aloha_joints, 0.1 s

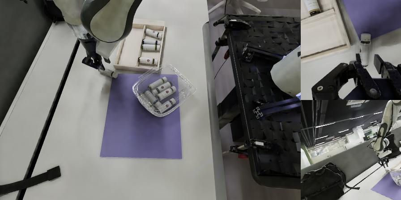R joints -10 43 8 -100 -13 142 28, 650 -44 65, -3 -6 -100, 39 92 -7, 33. Camera 452 351 566, 3 -45 -89, -100 -7 0
[-0.178, 0.759, 0.136, -1.751, -0.232, 2.476, 0.493, 0.37]

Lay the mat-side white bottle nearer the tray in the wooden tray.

[-0.221, 0.786, 0.168, -1.764, -0.215, 2.530, 0.448, 0.36]
